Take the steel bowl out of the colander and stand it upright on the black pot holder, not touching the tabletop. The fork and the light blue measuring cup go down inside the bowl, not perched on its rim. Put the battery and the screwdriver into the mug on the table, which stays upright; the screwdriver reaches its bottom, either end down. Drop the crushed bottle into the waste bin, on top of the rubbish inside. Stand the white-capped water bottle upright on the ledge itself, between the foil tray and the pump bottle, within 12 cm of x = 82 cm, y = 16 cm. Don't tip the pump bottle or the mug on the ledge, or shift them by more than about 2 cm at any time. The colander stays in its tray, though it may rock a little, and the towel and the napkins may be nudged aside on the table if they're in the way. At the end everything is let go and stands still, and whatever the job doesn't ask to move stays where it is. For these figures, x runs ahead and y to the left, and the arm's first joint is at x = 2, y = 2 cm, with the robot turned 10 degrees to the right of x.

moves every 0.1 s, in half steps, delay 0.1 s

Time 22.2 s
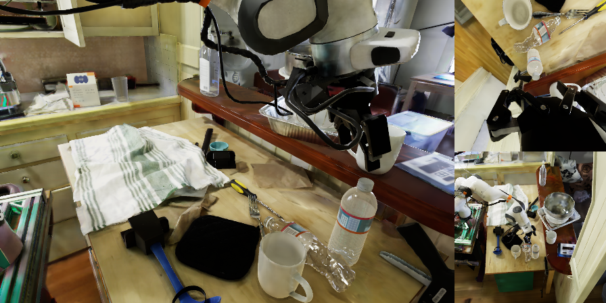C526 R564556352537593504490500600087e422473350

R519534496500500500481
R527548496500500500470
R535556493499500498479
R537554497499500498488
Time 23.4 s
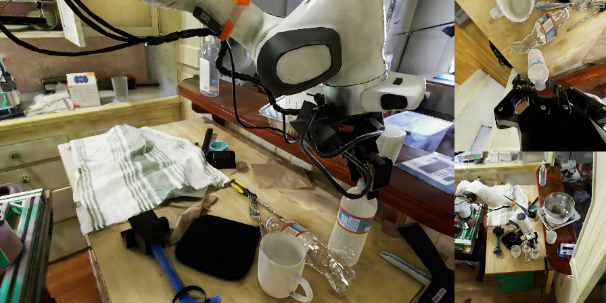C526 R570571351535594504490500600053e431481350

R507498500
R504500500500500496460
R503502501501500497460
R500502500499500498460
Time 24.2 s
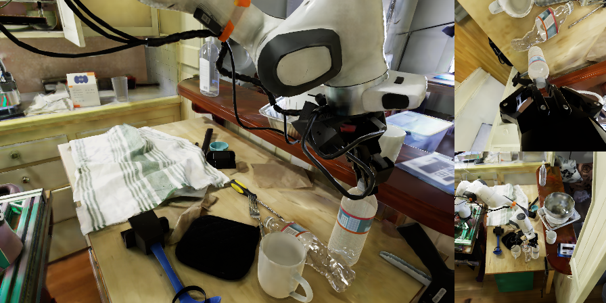C526 R571570351537593504490500600026e432481350

R495462503500500500473
R494426510
R493390520
R491378524
R485382525
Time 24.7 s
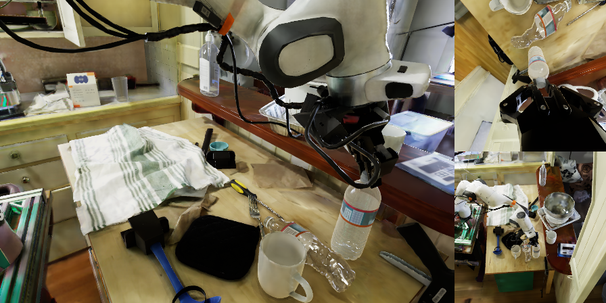C526 R572564353538592504490500599026e431480350

R484416516
R484448509499504505490
R486472504499506505490
R488482503499506505490
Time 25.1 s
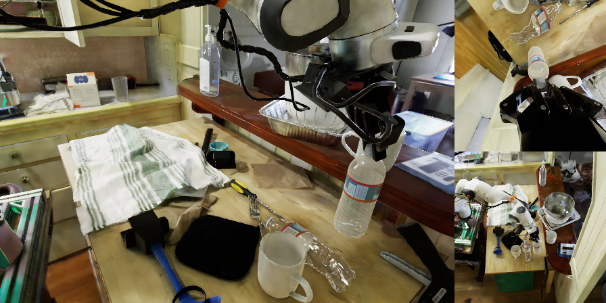C526 R572554355539592505488499599026e428478351

R489482502498506504490
R489480502498506504490
R491480501498504504490
R492482498
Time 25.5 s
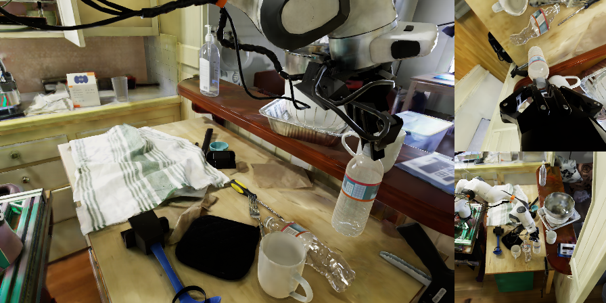C526 R571553356538593505489499599026e428478351

R495488496
R497494495
R500502496
R501504497
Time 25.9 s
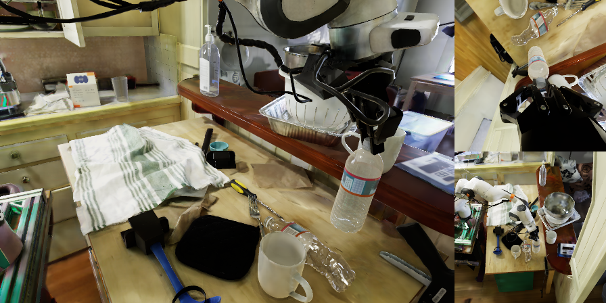C526 R570551355537593504490500600026e427477351

R500504500
R501504502
R501504502
R501504502
R501504502
R500504500
R502504499
R502504499
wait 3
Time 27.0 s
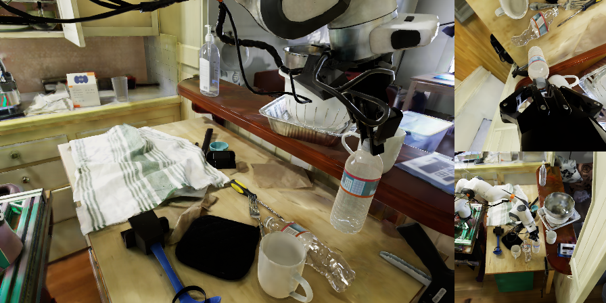C526 R570551355537593504490500600026e427477351

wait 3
R487494517
R474488534499496498490
R453480555499492498490
R436472570501490497490
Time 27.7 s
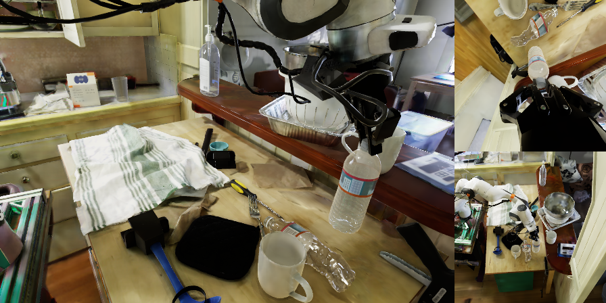C526 R569552357536593504489500599026e426476352

R426464576501490497490
R419462575501490497490
R417464572501490497490
R416466570501490497490
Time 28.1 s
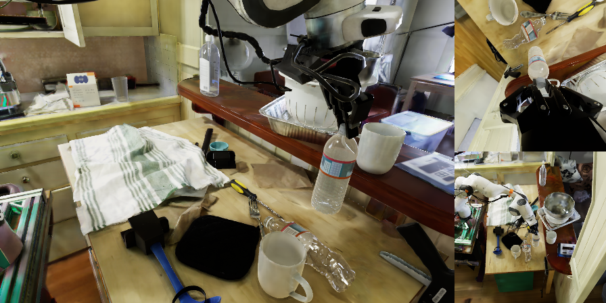C526 R562548368535593506483500599026e420472354

R418468569501490497490
R419468568500490496490
R420468570500492496490
R420468570500492496490
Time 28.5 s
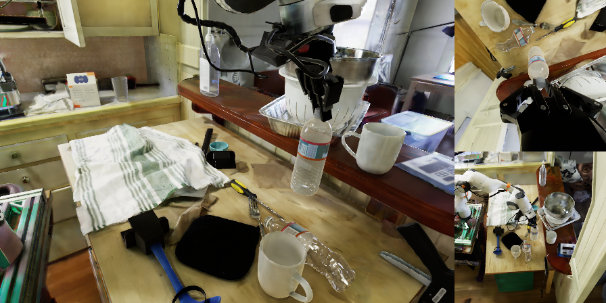C526 R552544379534594509476500597026e412467355

R420468570501492495490
R422468569502492496490
R424468568502492496490
R424468568502492496490
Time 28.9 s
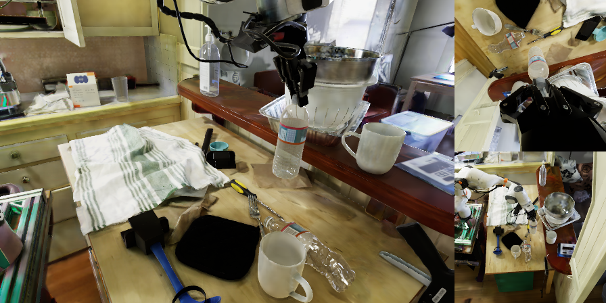C526 R542540390534593511471500596026e405464356

R422468569501492497490
R422468569501492497490
R421468567501492497490
R420468565501492497490
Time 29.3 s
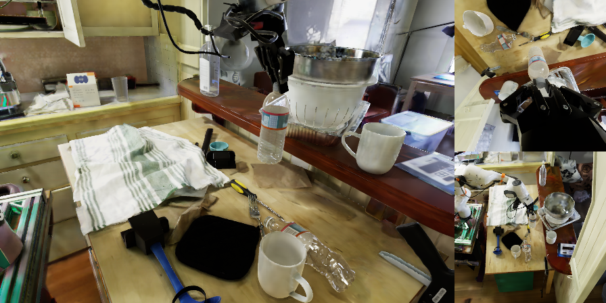C526 R533537401534593513465499594026e398461357

R420468565499492498490
R419468564500492500490
R419468564500492500490
R421470563500492500490
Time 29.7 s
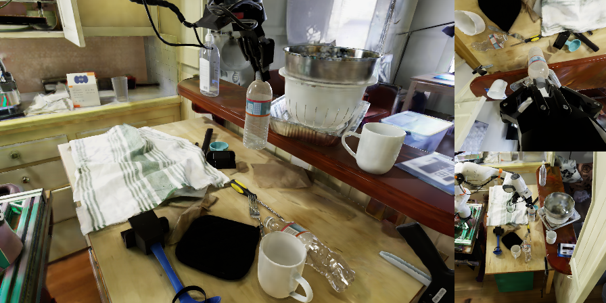C526 R524533413534593515460500592026e391460357

R421470563500492500490
R421470563500492500490
R421468563498492501490
R421468563498492501490
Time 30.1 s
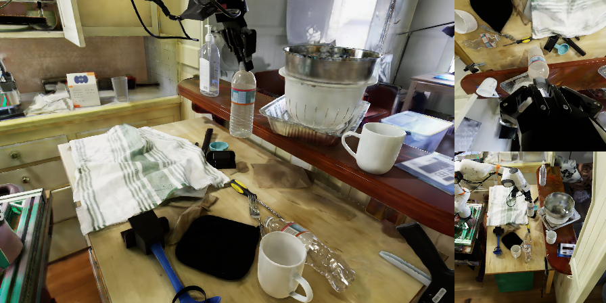C526 R515529423534593517454500589026e386459358

R421468563500492500490
R423468563500492500490
R429470565500492500490
R434470569499490503490
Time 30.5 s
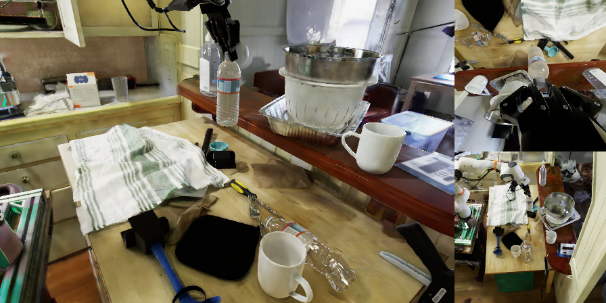C526 R505525434533593519449500586026e382458358

R444472574499490503490
R457472581501490502490
R478472589500490500490
R494474596500488500490
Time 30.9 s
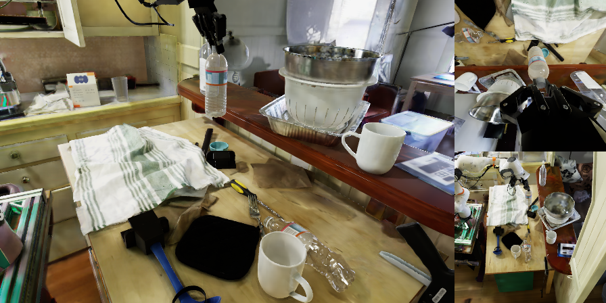C526 R496523445531593521444500583026e381458359

R516482599499488503490
R533488604500488504490
R550492601500490504490
R560494602502490503490
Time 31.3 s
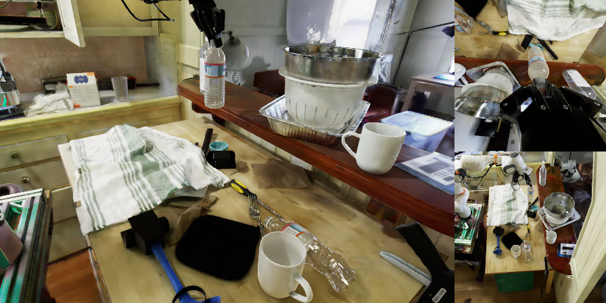C526 R496521458531592523438501578026e387460362

R566496601502490503490
R567496600502490503490
R569496599500490504490
R569494599500490504490
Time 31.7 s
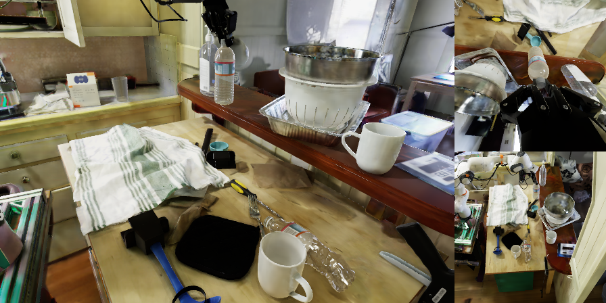C526 R504521470529592525433501575026e399464369

R564502594502490503490
R559506586502492503490
R549510571502492503490
R535518552502494503490
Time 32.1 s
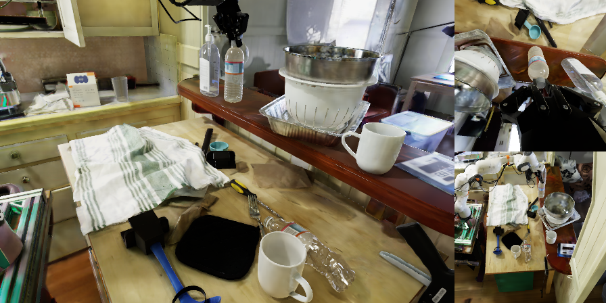C526 R512523481528593526430501572026e411471376

R522520534
R512520521
R506516515
R505508513
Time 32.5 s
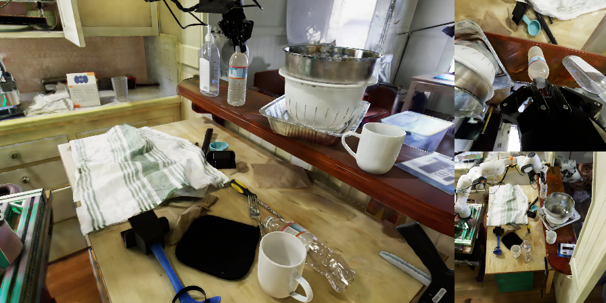C526 R515527485526593526430500571026e416475380

R504508514
R503508512
R503512512
R503514512
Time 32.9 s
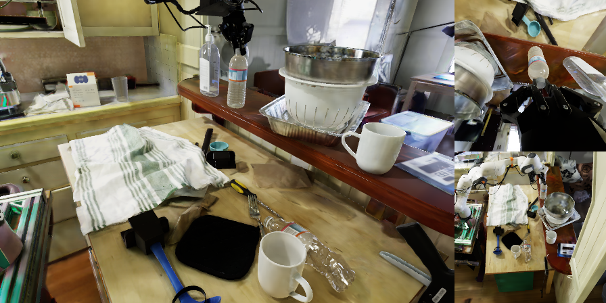C526 R515529485525593526430499571026e416476380

R503512512
R503508512
R503502510
R502502511
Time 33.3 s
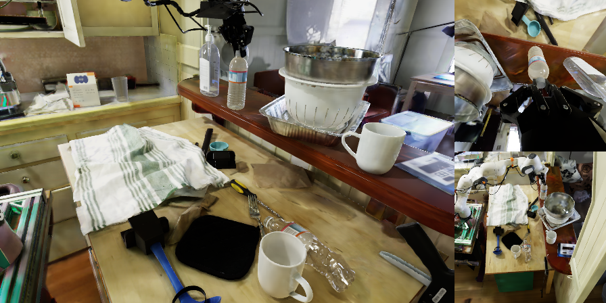C526 R515531485525593526430499571026e417476380

R502502511
R502502511
R502502508
R500502504
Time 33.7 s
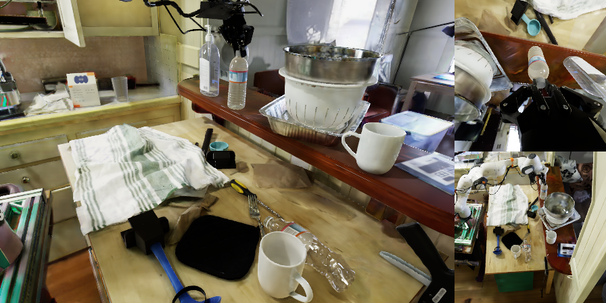C526 R515531486526593526429499571026e417476380

hold
hold
hold
hold
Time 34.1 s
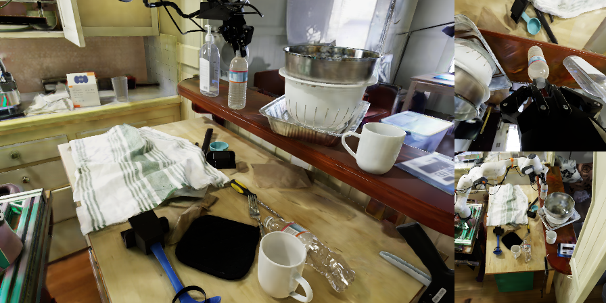C526 R515531487526593527429500570026e417476380

R499502498500500500527
R499502498500500500527
R499502498500500500527
R498502497498500501520
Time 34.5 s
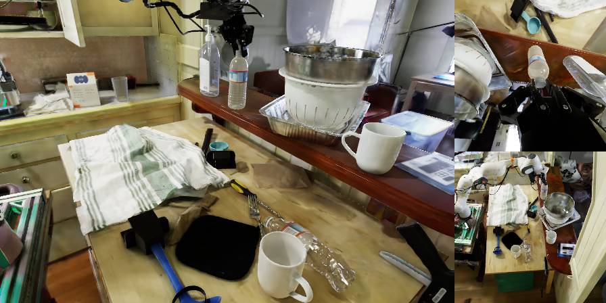C526 R515531487526592528429500570038e417476380

R484496481498500501511
R469488467
R448490451
R430490439
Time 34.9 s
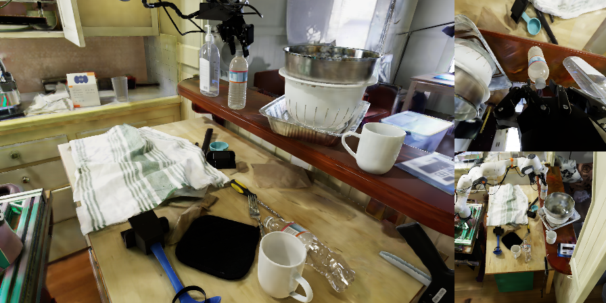C526 R514531486526593527428500570053e415475379

R417512442498492504500
R411532448496486505500
R415552457496482505500
R419564464498482504500
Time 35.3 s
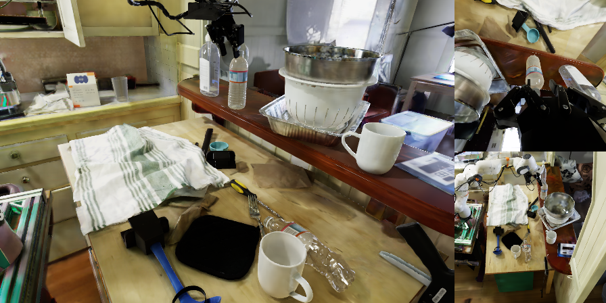C526 R505532481525593527425501566053e408469374

R425568470498482504493
R427566471498480504493
R432566475496480505493
R436564477498478504500
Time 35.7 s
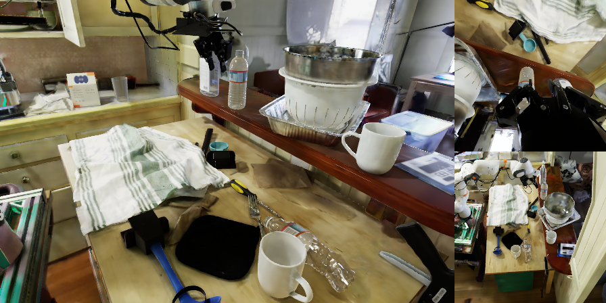C526 R495544478521594526418502558046e403466372

R443566482498478504500
R448568486498478504500
R454570490498480504500
R459572494498480504500
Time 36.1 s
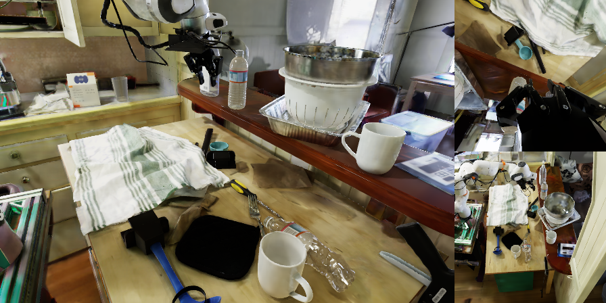C526 R487556476516595526412502547044e402465371

R465574500499482505494
R471578505500482504494
R478584510500482504494
R483586515500482504500
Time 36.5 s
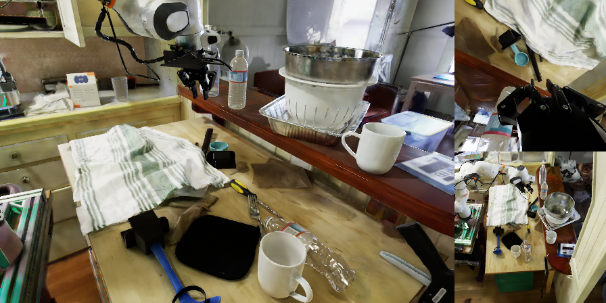C526 R482567475513596524408503538038e403466372

R488588516500484504492
R492588518499484505493
R496588521498482504495
R499586522497482502500
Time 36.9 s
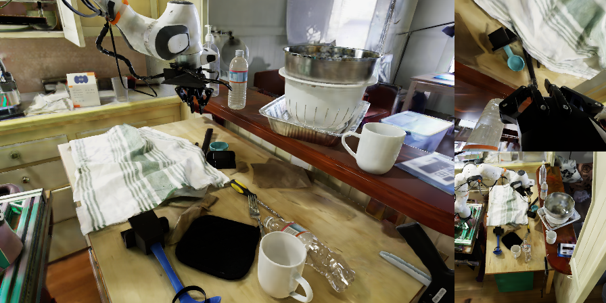C526 R479581476508597524404501530029e408469374

R501562522498488501500
R504554523500488500500
R506546522500490500500
R508542521500490500500
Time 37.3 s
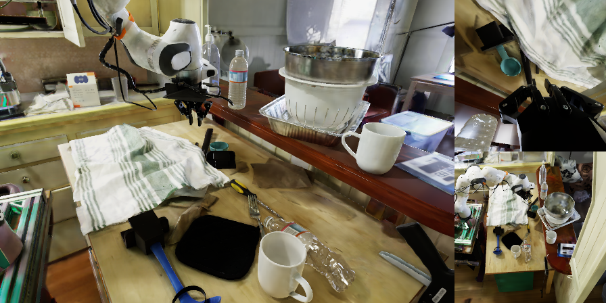C526 R477592477506597523403500522029e414473377

R509536520498492501500
R512532521498492501500
R515526521500494500500
R514522520
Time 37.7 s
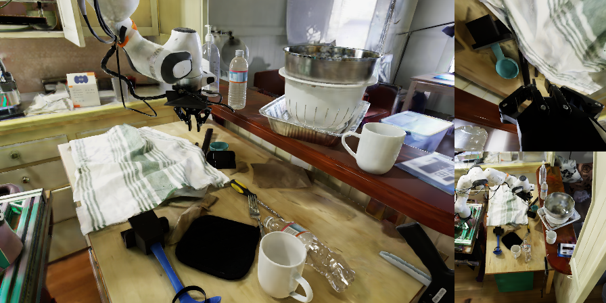C526 R476597478504597523402500518029e417475378

R514522520500496500500
R513520518
R515520517499496498500
R516518516
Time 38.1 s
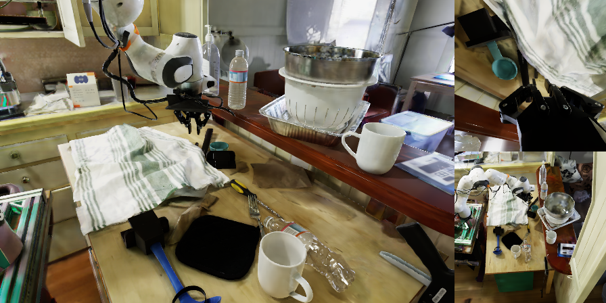C526 R476601478503597523401499515029e419477379

R516512516
R515508514
R517504513
R517502513
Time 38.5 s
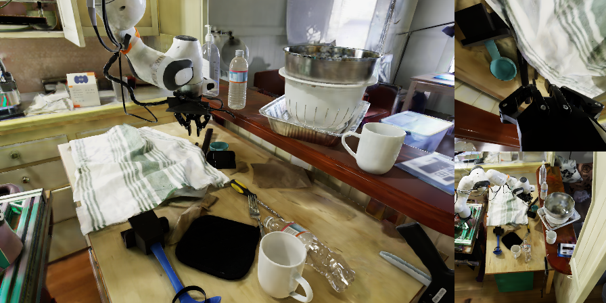C526 R475602479503597523401499514029e419478380

R517500513
R517500513
R513502511
R508502507
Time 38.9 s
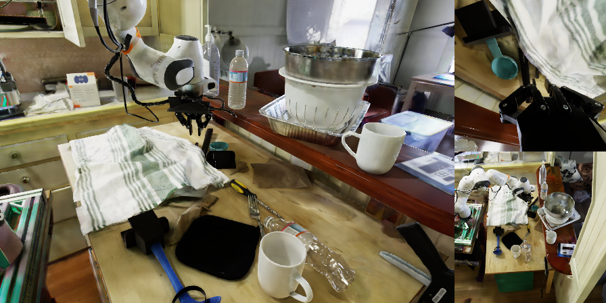C526 R477602480503597523401500514029e420478380

R504502502
hold
hold
R498498497
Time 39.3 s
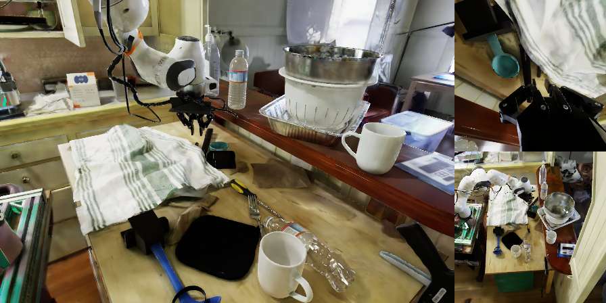C526 R478603481504597523401500514029e420479381

R497498495
R497498495
R497498495
R497498495
R498498497
R498498497
hold
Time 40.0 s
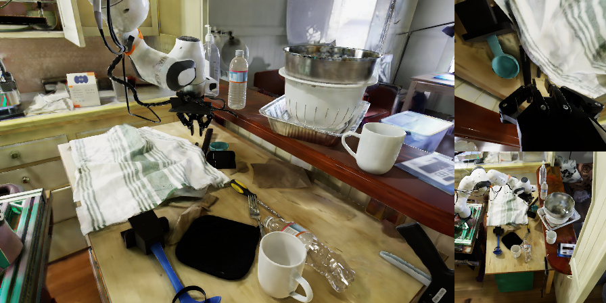C526 R478603480503597523401500514029e420479381

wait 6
R498516504498498501500
R497534511
R497548515500496500500
R498558520
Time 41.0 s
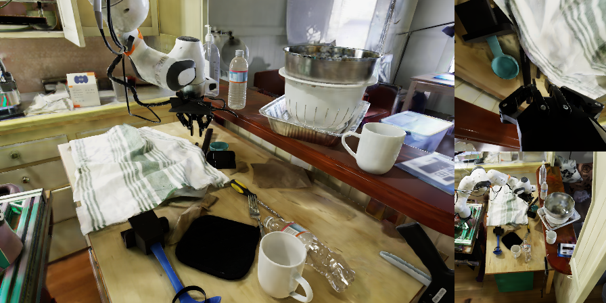C526 R477604480503598522401500513029e421480382

R502562524
R507560528
R511556531506502499500
R511554531506502499500
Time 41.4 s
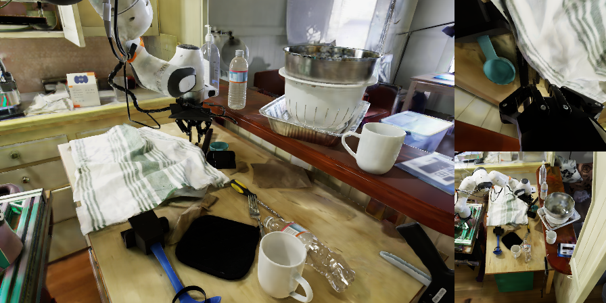C526 R476610480502598520401499511029e423483384

R510542529506502499500
R510534524506502499500
R509528523506502499500
R508526521506502499500
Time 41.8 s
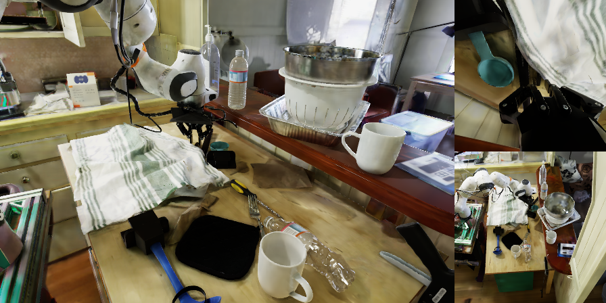C526 R476613481501598520401499511029e424485385

R507524519506502499500
R507524519506502499500
R505524516506502499470
R503518512503502498470
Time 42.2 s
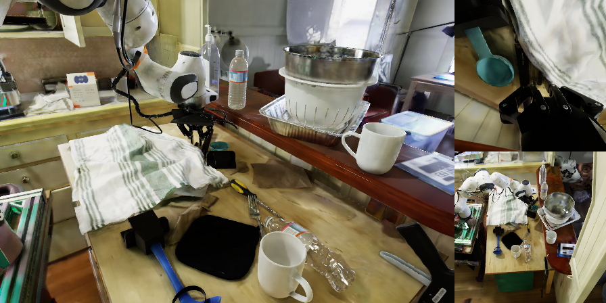C526 R477615483502598521401499512028e425486386

R504506507502500499473
R497506502500500500483
R496492514507500500486
R497472523516500500486
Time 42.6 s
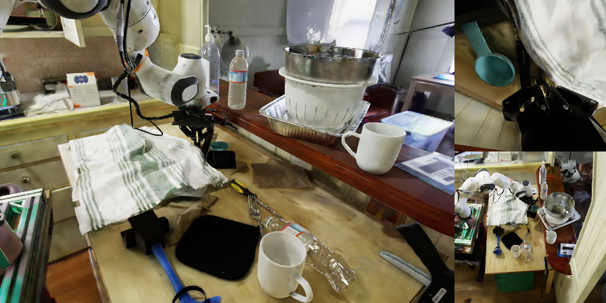C526 R478615484503597523401500513014e426487387

R496444525521500500486
R495418519521500500490
R490394492514498501490
R483378463510498501490
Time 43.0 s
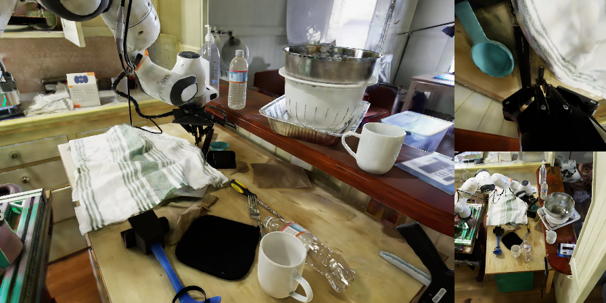C526 R479611490505595531401500514013e426487385

R474376439504496500490
R464382422
R455396415496494500490
R452410414494494501490
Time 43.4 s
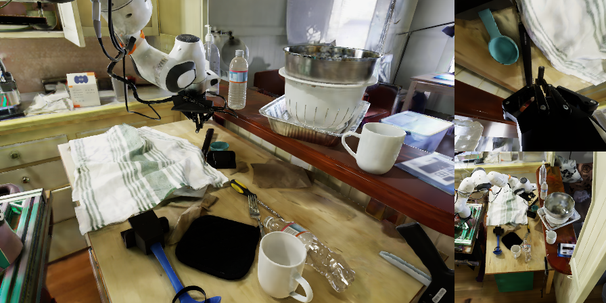C526 R479596488506593537401500515013e422480379

R459436426492494502490
R465460440491494501490
R471476450492494502490
R472486461494494501490
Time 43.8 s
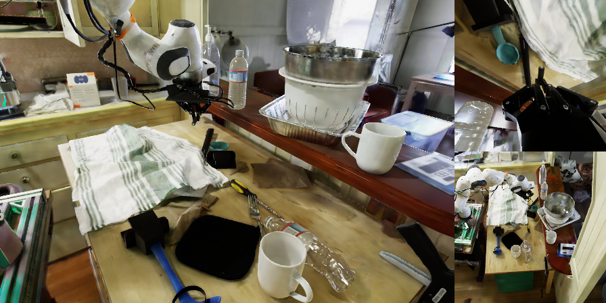C526 R477588483506593536401500515013e416473374

R476486463495494503490
R480486465494494501490
R485482470496494500490
R490482478
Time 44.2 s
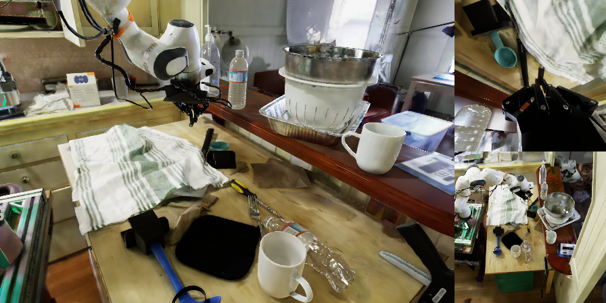C526 R475588480504594535401499514013e415472373

R493486488
R498492497
hold
R503502505
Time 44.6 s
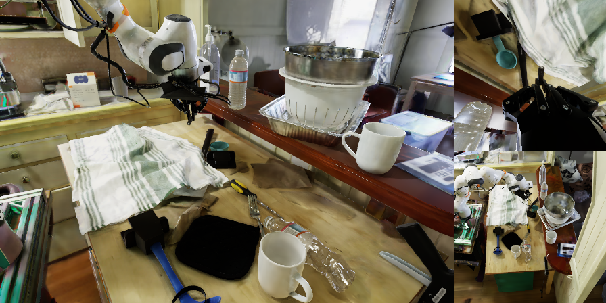C526 R473586478504594534401500512013e412470371

R503504505
R504504507
R504504507
R504504507
R504504507
R504504507
R504504507
R504502507
R506500506
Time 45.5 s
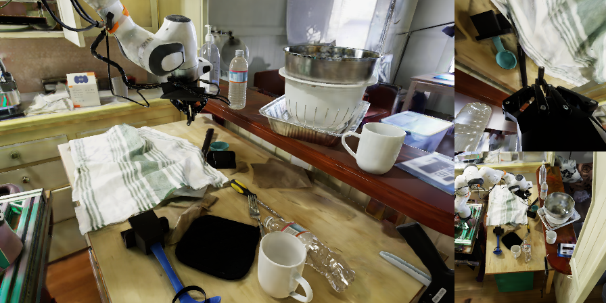C526 R473586477504594534401500512013e412470371

R506498506
R505498504
hold
hold
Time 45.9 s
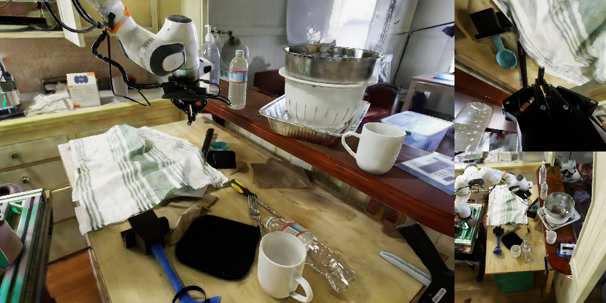C526 R474586478504594534401499512013e413470371

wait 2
R511498480500510500490
R522498459498520501490
R536494435498532501490
R541490416498542501490
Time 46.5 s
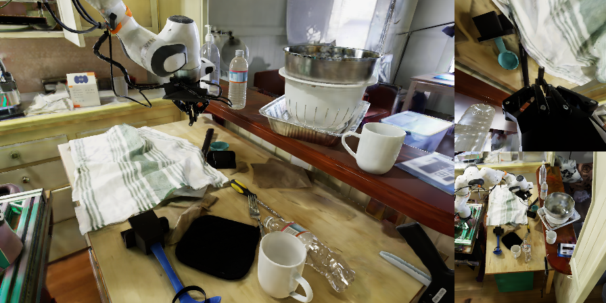C526 R476587476504594534401499516013e413470371

R541486404500548500490
R537484397499550498490
R533482395497552499490
R531482394497552499490
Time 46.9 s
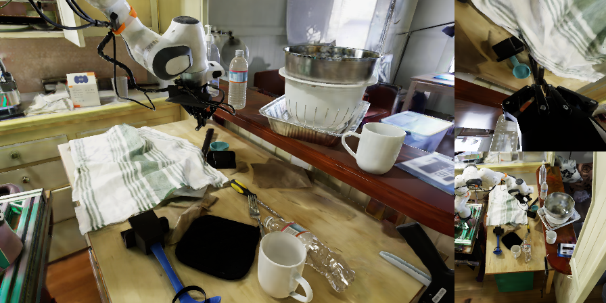C526 R485587465509594533406497534013e411469369

R529482395497552499490
R528482393499552498490
R526484394500552500490
R526484394500552500490
